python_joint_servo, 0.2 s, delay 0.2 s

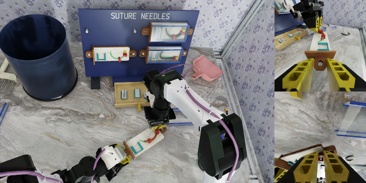R joints 23 115 91 -77 -4 13, 303 -167 75, -20 -2 -98, 15 -99 -1, 11. L joints -63 104 21 64 -3 -1, 203 -43 62, 51 -80 -32, -84 -54 0, 28. Camera -1 2 841, 51 -11 -85, -4 -99 11
right.servo_j([0.396, 2.004, 1.595, -1.352, -0.063, 0.225])
right.gripper.move(0.011)
left.servo_j([-1.095, 1.809, 0.371, 1.120, -0.059, -0.022])
left.gripper.move(0.028)

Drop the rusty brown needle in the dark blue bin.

right.servo_j([0.408, 2.037, 1.639, -1.360, -0.047, 0.114])
right.gripper.move(0.000)
left.servo_j([-1.089, 1.805, 0.366, 1.103, -0.043, -0.021])
left.gripper.move(0.014)
